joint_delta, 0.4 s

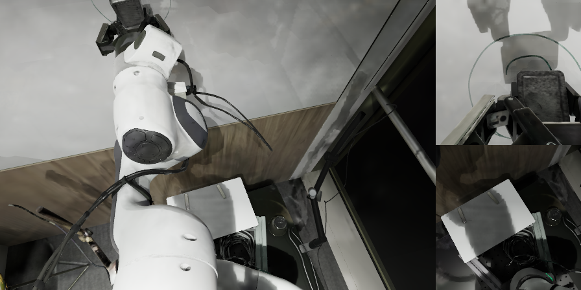R joints -33 -38 36 -144 -9 197 27, 567 104 682, 100 -3 -8, 3 100 -2, 51. Camera 15 69 1047, 48 -13 -87, -27 -96 0

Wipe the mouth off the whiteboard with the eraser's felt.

R469525526526508515504460
